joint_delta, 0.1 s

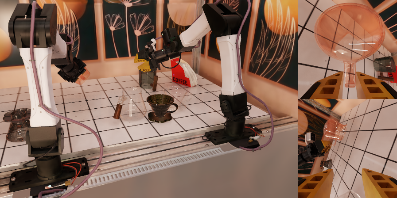R joints 11 105 68 3 -52 31, 440 -99 162, 38 85 -36, 34 -48 -81, 42. L joints -14 98 58 6 9 -44, 462 161 133, 76 -36 -54, 11 -75 65, 15. Camera -615 256 467, 86 -33 -39, -36 -93 1

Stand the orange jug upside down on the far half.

R448433506128557174501 L461515531443337623485
